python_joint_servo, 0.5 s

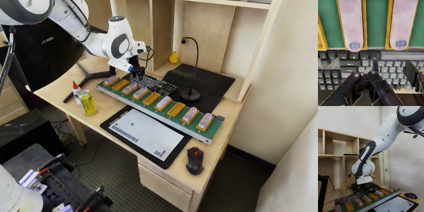R joints 19 39 -8 -97 4 153 11, 732 150 110, 28 1 -96, 3 100 2, 46. Camera 86 -468 632, 62 45 -64, 58 -81 -1
arm.servo_j([0.332, 0.688, -0.136, -1.701, 0.064, 2.673, 0.196])
arm.gripper.move(0.046)

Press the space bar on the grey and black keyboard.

arm.servo_j([0.429, 0.862, -0.212, -1.589, 0.028, 2.856, 0.320])
